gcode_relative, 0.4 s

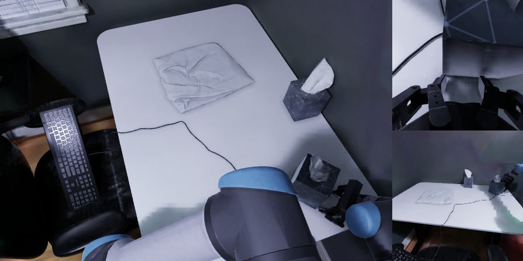R 397 -580 30, 38 37 -85, 87 -47 18, 50. Camera 74 -173 961, 52 3 -85, 6 -100 0

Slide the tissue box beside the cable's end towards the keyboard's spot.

G91 G1 X7.7 Y20.3 Z-0.1 A0.1 B0.4 C-3.5 S50.0
